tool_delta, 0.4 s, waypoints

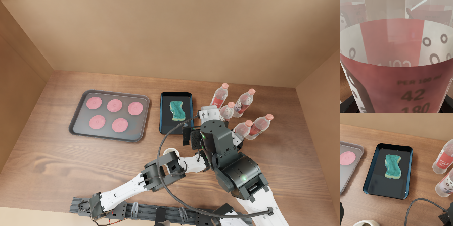R 115 545 252, -12 58 80, 99 0 15, 98. L 352 812 319, 73 13 67, 68 0 -74, 62. Camera 895, 2 88 48, 100 -2 0

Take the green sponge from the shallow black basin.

R511497541500489500492 L533496490500499500486
